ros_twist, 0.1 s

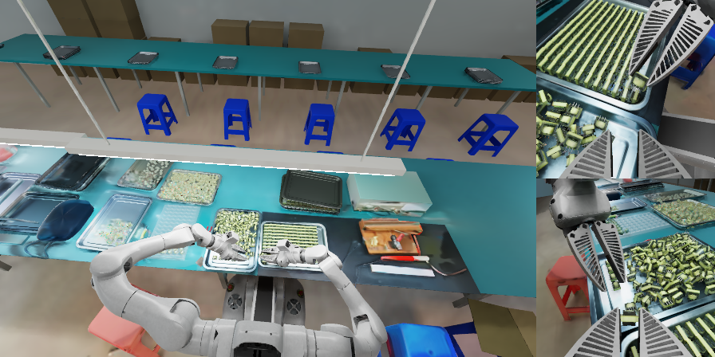R 418 24 113, 21 79 -58, 94 -32 -10, 23. L 411 121 95, 11 -59 -80, -93 -35 12, 32. Camera -93 -12 1260, 68 3 -74, 7 -100 3

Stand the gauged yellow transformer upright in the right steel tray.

right_twist: {linear: {x: 0.002, y: -0.050, z: -0.021}, angular: {x: -0.28, y: 0.24, z: -0.54}}
right_gripper: {position: 0.017}
left_twist: {linear: {x: -0.005, y: 0.059, z: -0.025}, angular: {x: 0.33, y: 0.36, z: 0.82}}
left_gripper: {position: 0.031}
